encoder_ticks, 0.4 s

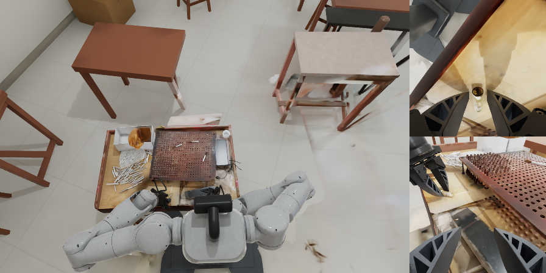R joints -31 -46 -40 -125 49 -6 -42, 226 58 62, 46 76 -47, 86 -51 1, 43. L joints 151 -14 -103 -128 139 -33 8, 231 247 14, 28 -31 -91, 75 67 0, 33. Camera -95 13 1379, 46 1 -89, -3 -100 -2
1694,1530,1597,624,2607,1980,1574,43,3770,1887,871,594,3633,1674,2144,33

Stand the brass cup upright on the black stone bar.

1694,1530,1597,624,2607,1980,1574,42,3770,1887,871,594,3632,1674,2144,0
